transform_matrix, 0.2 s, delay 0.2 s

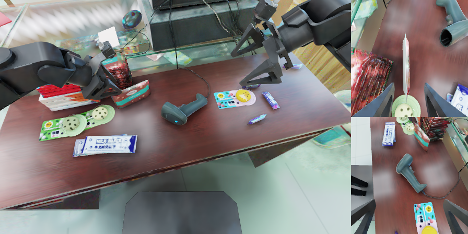R 518 -131 215, -1 70 -71, 100 1 0, 100. L 536 210 125, 34 -48 -81, -88 -48 -8, 43. Base. Camera 218 28 483, 51 0 -86, 0 -100 0
right matrix: -0.008 1.000 -0.011 0.518 0.712 0.013 0.702 -0.131 0.702 -0.002 -0.712 0.215; gripper: 0.100
left matrix: 0.346 -0.875 0.338 0.536 -0.737 -0.477 -0.478 0.210 0.580 -0.083 -0.811 0.125; gripper: 0.043
base: 0.000 0.000 0.000

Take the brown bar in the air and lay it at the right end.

left matrix: 0.354 -0.868 0.348 0.537 -0.733 -0.488 -0.473 0.215 0.580 -0.088 -0.810 0.123
